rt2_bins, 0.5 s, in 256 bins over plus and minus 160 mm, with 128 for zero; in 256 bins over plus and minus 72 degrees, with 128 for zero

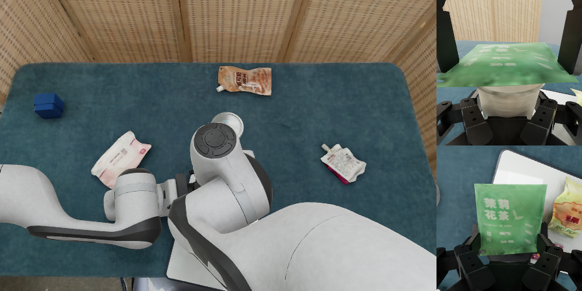R 392 -26 114, -1 0 -100, -99 -13 1, 76. L 399 -67 46, 18 -96 -21, -98 -18 0, 63. Camera 218 -29 865, 37 0 -93, 2 -100 1

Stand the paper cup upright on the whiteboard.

0 128 128 121 128 128 128 0 128 128 128 128 128 128 66
